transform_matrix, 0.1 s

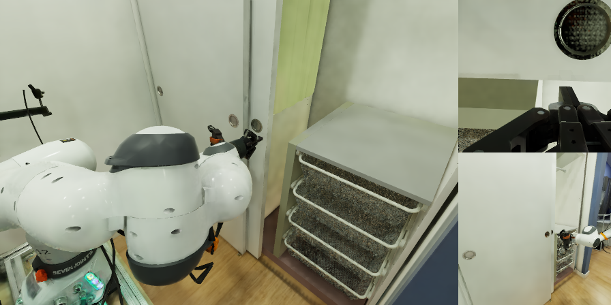R 695 -31 22, 100 -1 -7, 7 -1 100, 0. Camera 29 -536 511, 58 59 -56, 70 -71 -2
matrix: 0.007 0.072 0.997 0.695 1.000 -0.010 -0.007 -0.031 0.009 0.997 -0.072 0.022; gripper: 0.000

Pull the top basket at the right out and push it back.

matrix: 0.009 0.145 0.989 0.695 1.000 -0.003 -0.009 -0.071 0.002 0.989 -0.145 0.006
